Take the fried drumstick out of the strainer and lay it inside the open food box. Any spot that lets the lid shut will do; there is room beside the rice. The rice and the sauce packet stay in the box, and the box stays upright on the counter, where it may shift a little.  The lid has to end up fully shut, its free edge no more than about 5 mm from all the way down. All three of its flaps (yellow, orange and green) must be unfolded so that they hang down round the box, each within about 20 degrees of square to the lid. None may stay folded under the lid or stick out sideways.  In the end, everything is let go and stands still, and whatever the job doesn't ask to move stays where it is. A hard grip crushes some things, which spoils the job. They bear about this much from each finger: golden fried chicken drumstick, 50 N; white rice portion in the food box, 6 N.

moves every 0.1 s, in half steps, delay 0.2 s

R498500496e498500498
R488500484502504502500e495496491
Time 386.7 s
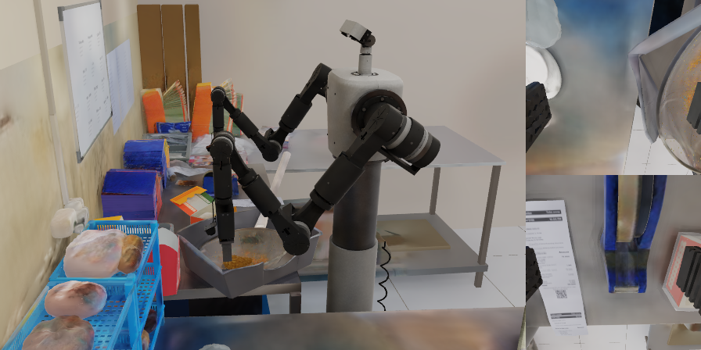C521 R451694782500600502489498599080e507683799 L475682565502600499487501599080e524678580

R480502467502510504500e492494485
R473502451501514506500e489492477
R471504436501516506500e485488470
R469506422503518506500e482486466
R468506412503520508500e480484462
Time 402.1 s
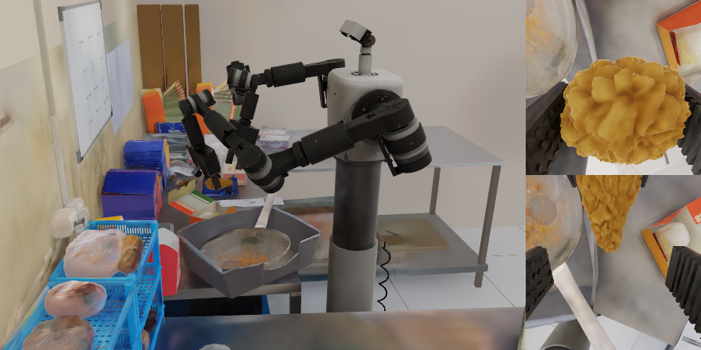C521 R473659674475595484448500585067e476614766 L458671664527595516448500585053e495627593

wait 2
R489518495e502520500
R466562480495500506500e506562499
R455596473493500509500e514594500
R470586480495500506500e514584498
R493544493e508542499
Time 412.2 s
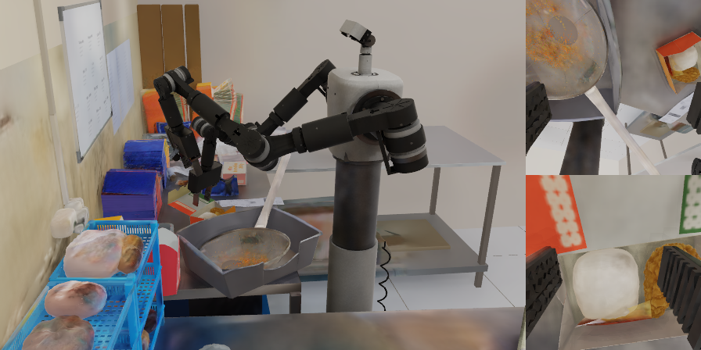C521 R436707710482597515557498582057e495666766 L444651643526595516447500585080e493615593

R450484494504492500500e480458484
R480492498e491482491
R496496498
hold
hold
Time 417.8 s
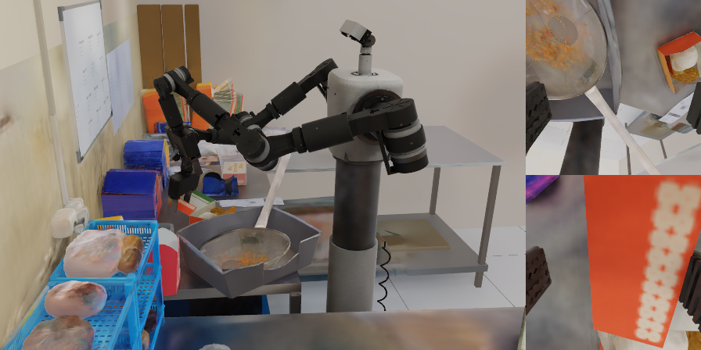C521 R419712706478597513547499588070e489656762 L444651643526595516447500585080e493615593

R502476486
R501482492
R499484488
R498480484
R498482486
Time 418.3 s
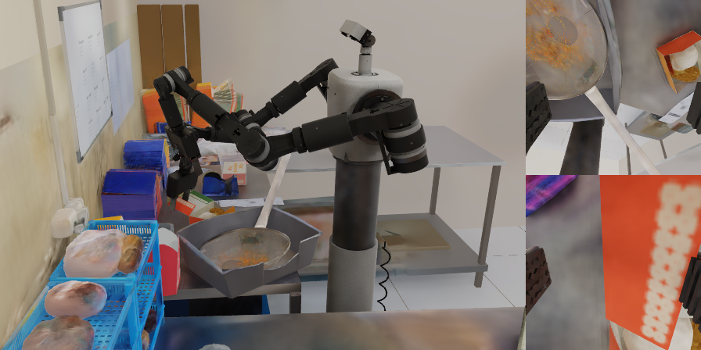C521 R418709702478597512547500588070e488653759 L444651643526595516447500585080e493615593

R499486490500500500490
R501488492500500500490e492484499
R499488492500500500478e492484501
R496490498500500500481
R498494496500500500474
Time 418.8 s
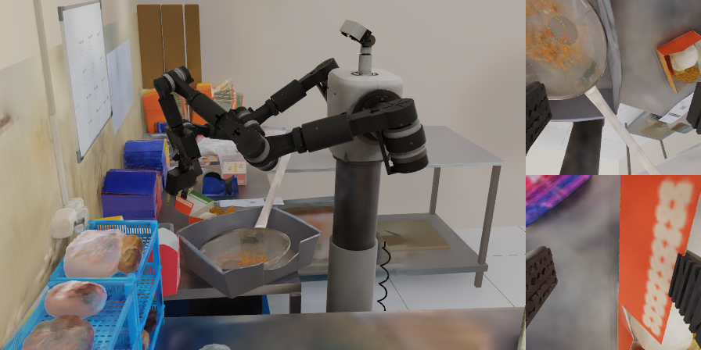C521 R418705699478597512547500588057e487650757 L444651643526595516447500585080e493615593

R498498496500500500479
R500498496500498500474
R502500500500498500481
R502500502500500500493
hold
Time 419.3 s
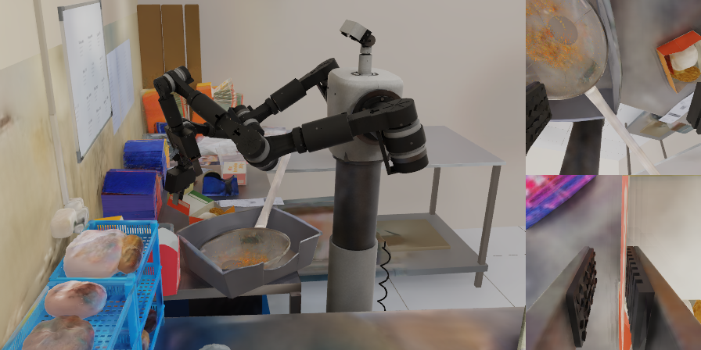C521 R418704699478597512547499588014e487648756 L444651643526595516447500585080e493615593

R504488498500500500540
R506478497500500500540
R507472495500500500532
R507470495500500500512
R505470494
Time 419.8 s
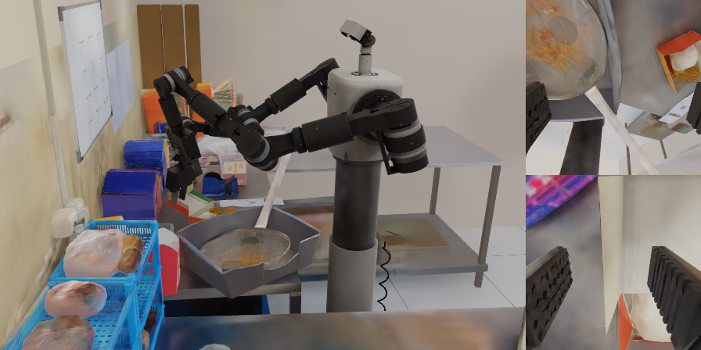C521 R419701698478597512547499588049e487648756 L444651643526595516447500585080e493615593

R502482498
R500494500
hold
hold
hold
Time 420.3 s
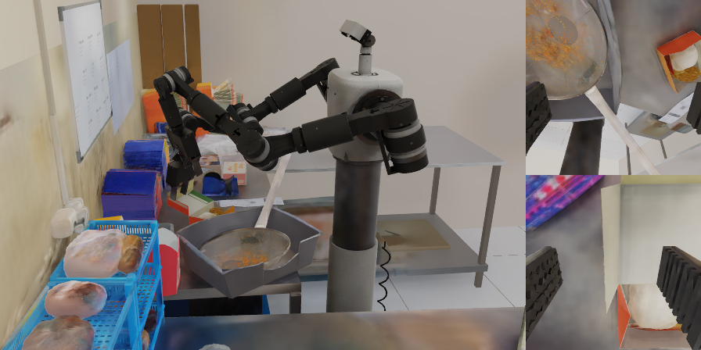C521 R420697698478597512547499588056e485646758 L444651643526595516447500585080e493615593

R497498510500500502500e496504516
R490496533497502508500e488506551
R488498567495504511500e481510598
R501504597497502510500e478508636
R525518618499500506500e484502657
R552532627502498502500e495494667
R574542627505496494500e504488656
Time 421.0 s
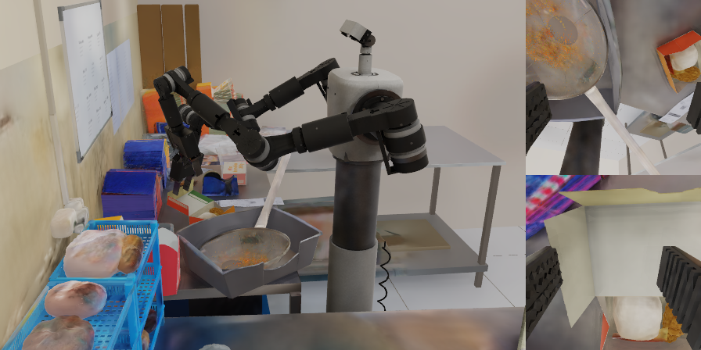C521 R421697710473596508548506588056e483647776 L444651643526595516447500585080e493615593

R576538611507496493500e512486624
R552526574505500494500e511490578
R520512533e504496533
R503504510
hold
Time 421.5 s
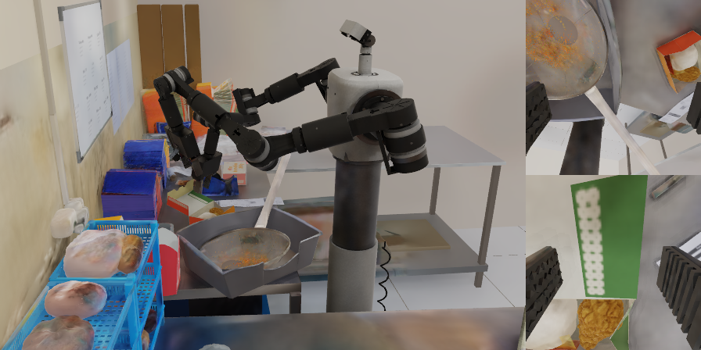C521 R437704734477597510547502588056e483646806 L444651643526595516447500585080e493615593

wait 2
R496510502
R494518501
R494520501500500498500
R494518503
R494516503
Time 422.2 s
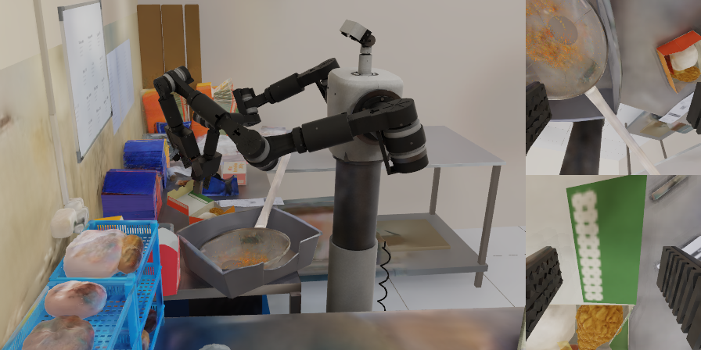C521 R436706735477597509547503588056e484646807 L444651643526595516447500585080e493615593

R496516502500498498500
R496514502
R496510502
R498510500
R500510500
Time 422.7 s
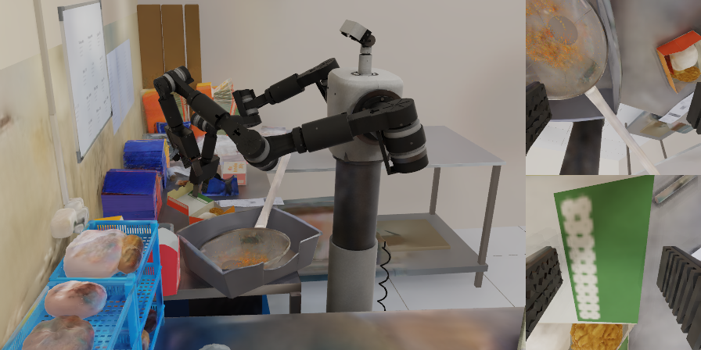C521 R434710736478597509546502589056e484647807 L444651643526595516447500585080e493615593

R500510502
R500510502
R500506500
R500502500
R500502502500500500492
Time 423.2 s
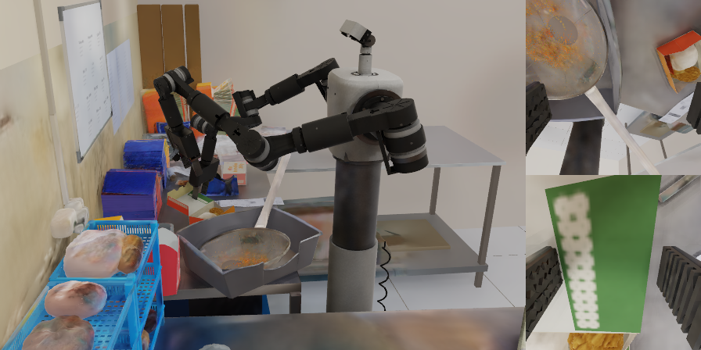C521 R434712736478597509546502589056e485648807 L444651643526595516447500585080e493615593

R500502500500500500492
hold
hold
hold
hold
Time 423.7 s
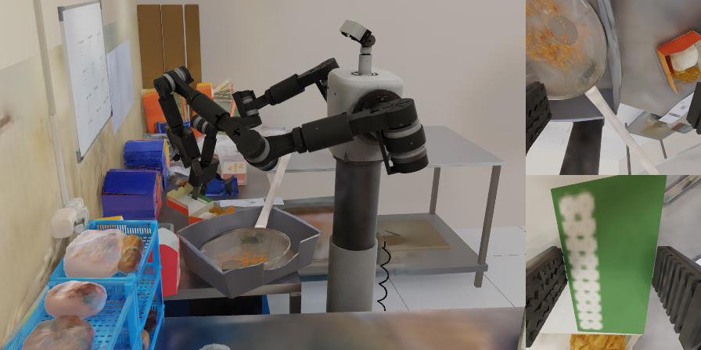C521 R433712735477597509546503589051e485648807 L444651643526595516447500585080e493615593

R500500500500500500492
R500500500500500500492
R500500500498500500495
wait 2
R502494500497498510506
R504490498494496519500
R506490501490494521500
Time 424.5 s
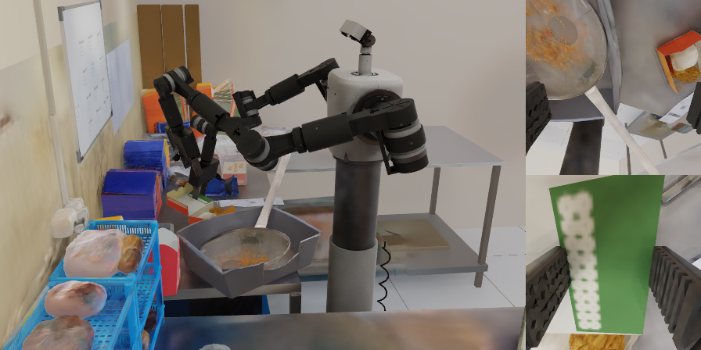C521 R434712735476597508546504589046e485648808 L444651643526595516447500585080e493615593

R506492503486492520500
R505494507482492518500
R507496509482490516500
R505498511491494509525
R503500508498500502525
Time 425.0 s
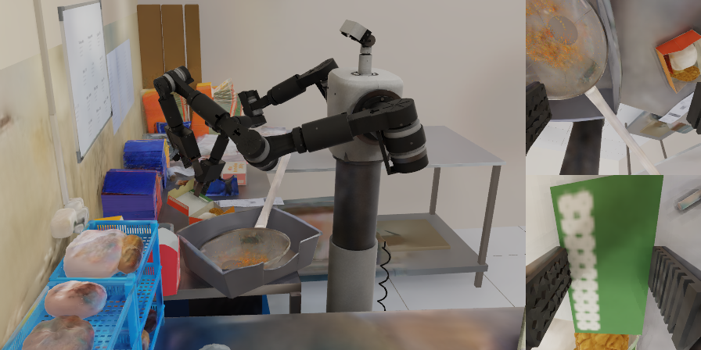C521 R435710734459591494537523590046e490650819 L444651643526595516447500585080e493615593

R500500502500500500512
hold
hold
hold
hold
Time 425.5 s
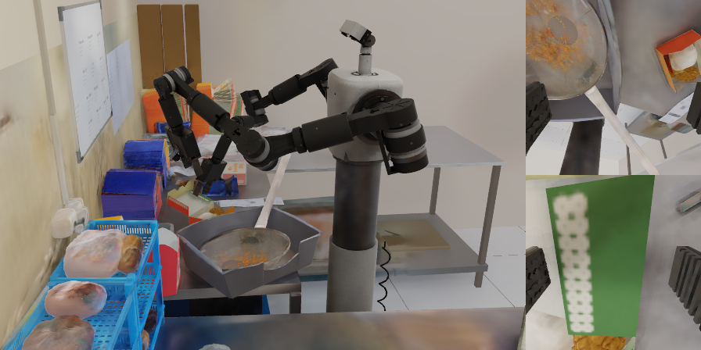C521 R435710735457590491536526590071e492651824 L444651643526595516447500585080e493615593

hold
hold
hold
R498502500503504490500
R498504500506506483500
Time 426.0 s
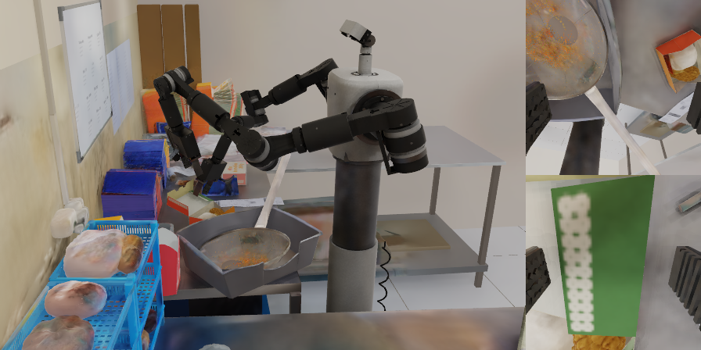C521 R435710735457590491536526590071e491650823 L444651643526595516447500585080e493615593

R494502495506506481500
R494502495506506481500
R494502497518508482500
R496502498528510483500
R500498496517504490500
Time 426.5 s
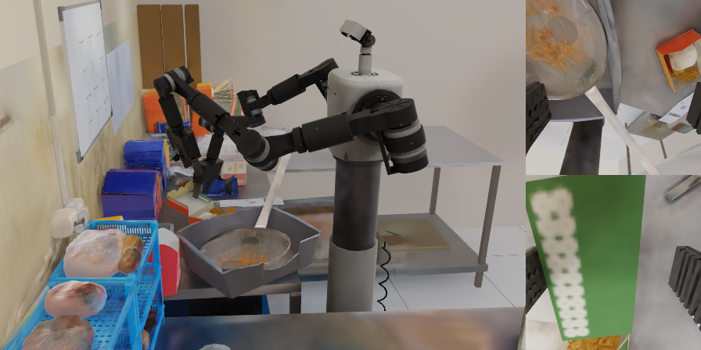C521 R435712737472596500544513589071e488649816 L444651643526595516447500585080e493615593

R504498500506500497500
R507500513
R508498515
R509486513
R509478509
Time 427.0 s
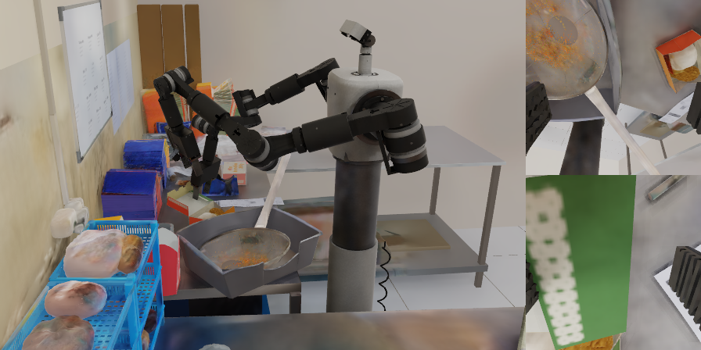C521 R436711737478597512546500589071e484647808 L444651643526595516447500585080e493615593

R506484505
R505484507
R511480509
R507484507
R503488506500500500490
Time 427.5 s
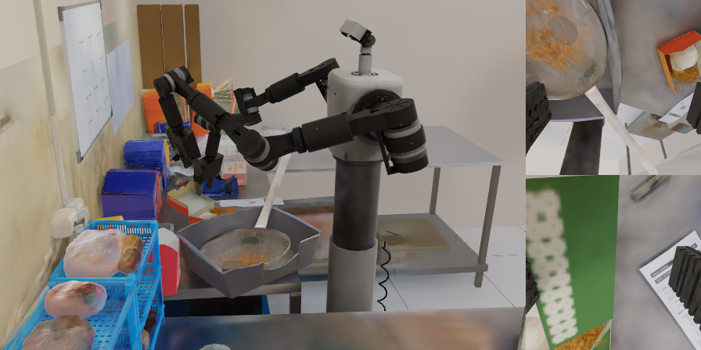C521 R438708740478597512546499589071e484646811 L444651643526595516447500585080e493615593

R505486507500500500490
R504486504500500500478
R502490502500500500480
R502496504500502502473
R502498504500502502479
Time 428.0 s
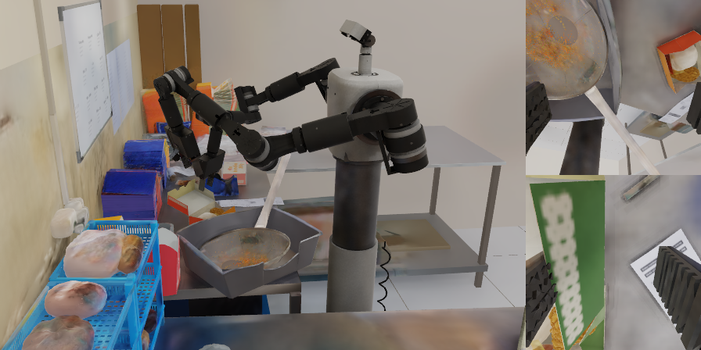C521 R440704741478597512546499589049e484644812 L444651643526595516447500585080e493615593

R502498502500500500475
R498498498500500500481
R498500498500500500492
hold
R502488498
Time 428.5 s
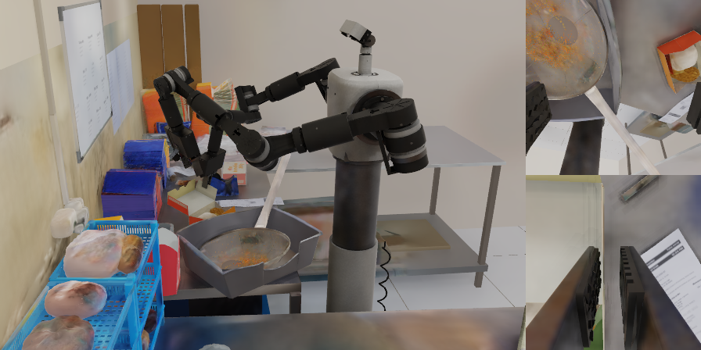C521 R440704741478597512547500588011e484644813 L444651643526595516447500585080e493615593

R506476497
R504472496
R504470496
R502478496
R500490498
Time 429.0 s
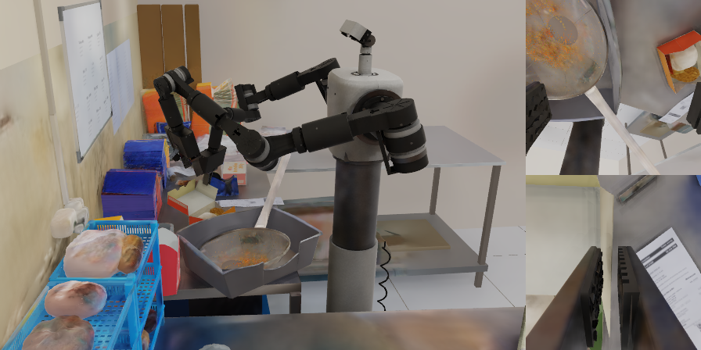C521 R441700742478597513547499588009e484642813 L444651643526595516447500585080e493615593

hold
hold
hold
R509500505490512501492
R519502510479526504492
R516504520477530503500
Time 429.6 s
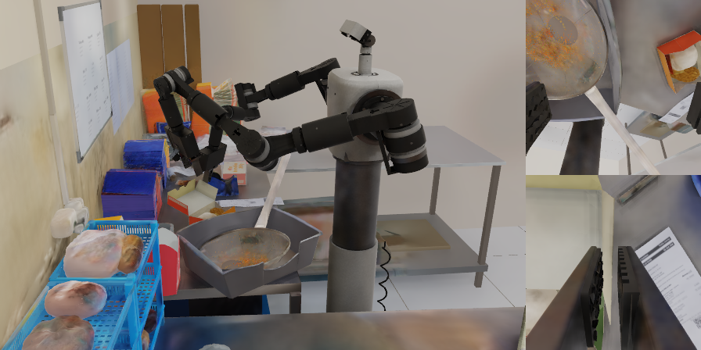C521 R442697741478597511548501588005e484642814 L444651643526595516447500585080e493615593

R510504521477530503500
R506510519477530503500
R506516519479530504500
R506520519479530504500
R506524519477530503500
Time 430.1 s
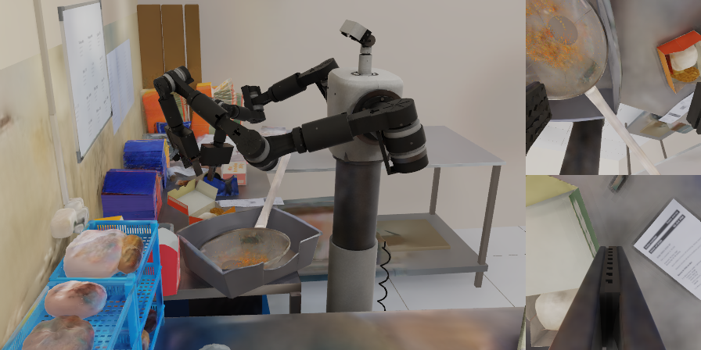C521 R444698744475597498570520569000e490647825 L444651643526595516447500585080e493615593

R506526517477530503500e536510550
R504526515477530503500e535506548
R501526512479528504500
R501528510479528504500
R499528506479530504500
